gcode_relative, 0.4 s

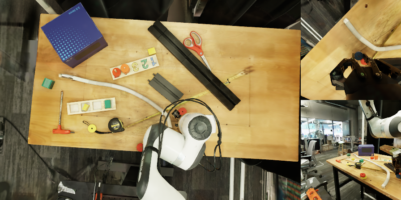R 532 -195 35, 0 0 -100, 60 80 0, 35. Camera 547 -51 1023, 6 1 -100, 12 -99 0

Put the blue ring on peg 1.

G91 G1 X42.6 Y27.8 Z13.8 A0.0 B-0.3 C-5.0 S0.7
